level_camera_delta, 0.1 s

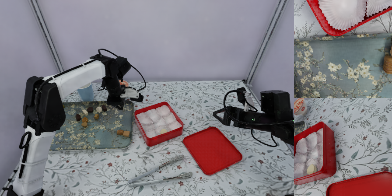R 287 507 468, -51 52 69, 84 48 26, 92. L -133 549 576, 10 98 14, -8 15 -99, 20. Camera 667, -2 66 75, 100 3 0

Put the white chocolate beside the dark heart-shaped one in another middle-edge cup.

R500500500500500500500 L459502523503471482506
